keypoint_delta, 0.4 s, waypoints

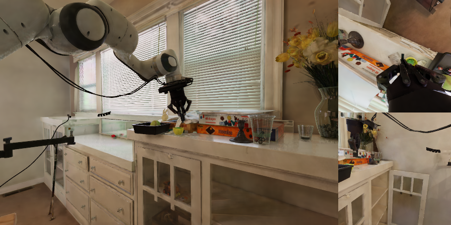R 70 62 842, 22 98 0, -93 21 31, 8. Camera 152, 0 4 100, 100 1 0

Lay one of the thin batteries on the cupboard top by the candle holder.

R606518429514492488532493484
